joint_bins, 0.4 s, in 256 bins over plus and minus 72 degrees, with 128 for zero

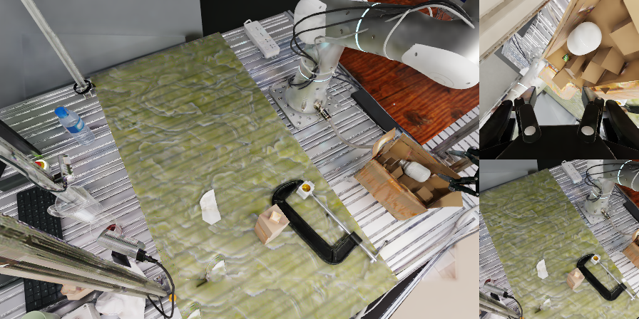R joints 87 -62 43 45 -15 -41 -16, 490 74 223, -78 -6 -62, 49 -68 -55, 59. Camera 499 -614 894, -38 25 -89, 48 88 4

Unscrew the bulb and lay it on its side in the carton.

129 128 128 125 128 125 128 255
